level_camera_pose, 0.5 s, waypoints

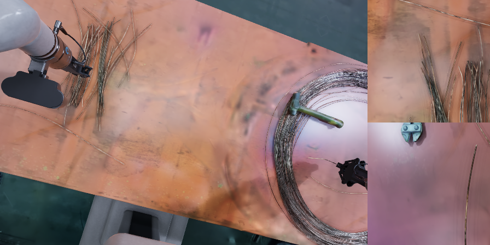R 621 652 -124, 18 97 17, -40 23 -89, 1. L -185 617 147, 0 100 0, -96 0 28, 13. Camera 709, 15 99 3, 99 -15 0
R655663219518597517460523411001 L454654287500600500404500528013

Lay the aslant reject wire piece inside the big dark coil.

R658672220518597518459524412014
